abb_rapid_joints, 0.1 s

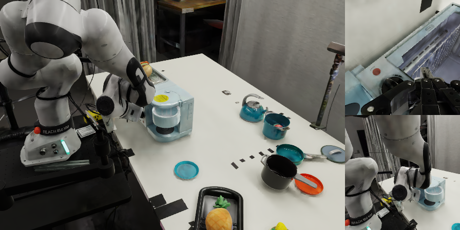R joints 88 -40 -108 -164 113 159 -134, 333 106 118, 49 68 -55, -11 67 73, 0. Camera 54 -949 805, 34 76 -56, 91 -41 0
MoveAbsJ [88.0,-39.6,-108.4,-164.2,112.7,159.2,-134.3], vmax, fine, tool0;
g_MoveTo 0.0;

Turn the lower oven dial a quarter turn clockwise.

MoveAbsJ [90.1,-38.8,-110.5,-163.3,113.8,159.8,-136.0], vmax, fine, tool0;
g_MoveTo 0.4;
